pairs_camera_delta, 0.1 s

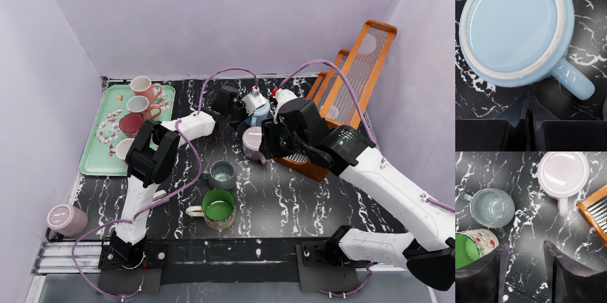R 113 -19 710, -38 -20 91, 91 -26 32, 39. L 60 -131 997, 60 -19 78, 49 86 -17, 0. Camera 852, -1 -51 -86

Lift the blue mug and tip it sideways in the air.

R: rotation rx=+0.1 ry=+0.0 rz=-0.1 grip=+1 | L: position x=+7 y=-4 z=+13 rotation rx=-0.3 ry=-0.5 rz=+1.0
